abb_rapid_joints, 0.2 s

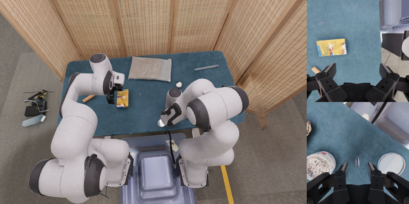R joints -7 3 29 -165 -8 168 125, 315 -112 41, 0 -1 -100, -63 77 0, 38. L joints -1 -40 0 -154 -1 112 45, 324 241 302, -3 -1 -100, -100 2 3, 85. Camera -178 -7 1217, 45 2 -89, 2 -100 -1
T_ROB_R: MoveAbsJ [-7.3,3.3,28.9,-165.4,-8.3,168.0,125.4], vmax, fine, tool0;
T_ROB_R: g_MoveTo 38.0;
T_ROB_L: MoveAbsJ [-0.6,-40.4,-0.4,-154.1,-1.1,112.4,45.4], vmax, fine, tool0;
T_ROB_L: g_MoveTo 84.9;

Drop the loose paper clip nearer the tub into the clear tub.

T_ROB_R: MoveAbsJ [-7.3,3.4,28.8,-165.4,-8.4,168.0,125.5], vmax, fine, tool0;
T_ROB_R: g_MoveTo 37.0;
